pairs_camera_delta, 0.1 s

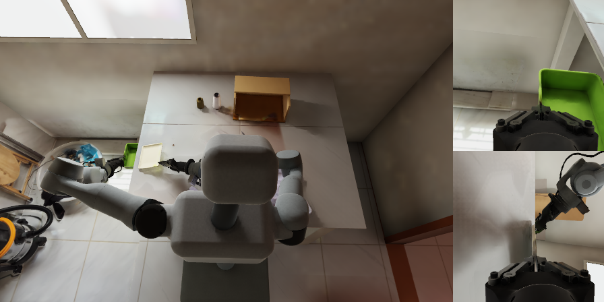R -342 61 1330, -90 -11 42, -34 -45 -83, 6. L -577 31 1477, 11 -34 93, 99 -5 -13, 2. Camera 1244, 0 -47 -88

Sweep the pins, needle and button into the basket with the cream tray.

R: position x=-16 y=-1 z=+3 rotation rx=-0.1 ry=+0.3 rz=-0.1 grip=-6 | L: position x=+0 y=+0 z=+0 grip=-2
